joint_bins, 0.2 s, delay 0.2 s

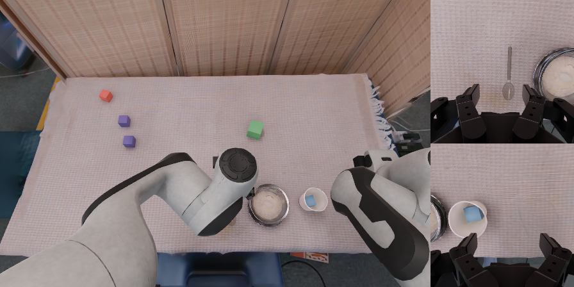R joints -35 -7 6 -150 0 144 -75, 380 -466 155, 2 -3 -100, 1 -100 3, 85. L joints -48 9 5 -133 0 142 -90, 377 -104 130, 0 1 -100, 4 -100 -1, 60. Camera 245 -70 858, 39 1 -92, 3 -100 0

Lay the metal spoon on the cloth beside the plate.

128 128 128 128 128 128 128 255 128 128 128 127 130 129 126 254
